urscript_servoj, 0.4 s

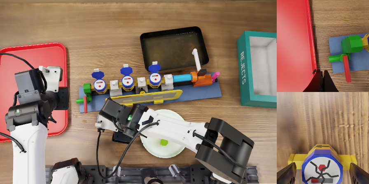R joints 62 107 67 -36 -5 -18, 162 99 50, 4 26 -97, 99 -14 0, 63. L joints 13 62 50 -49 7 13, 263 292 173, 51 0 -86, 1 -100 0, 3. Camera 24 35 906, 31 0 -95, -1 -100 0
servoj([1.0856, 1.8607, 1.1733, -0.6347, -0.0796, -0.3217]) # right
rq_move(82) # right
servoj([0.2301, 1.0786, 0.8734, -0.8528, 0.1149, 0.2299]) # left
rq_move(247) # left

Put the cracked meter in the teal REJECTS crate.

servoj([1.0828, 1.8598, 1.1617, -0.6225, -0.0851, -0.3115]) # right
rq_move(81) # right
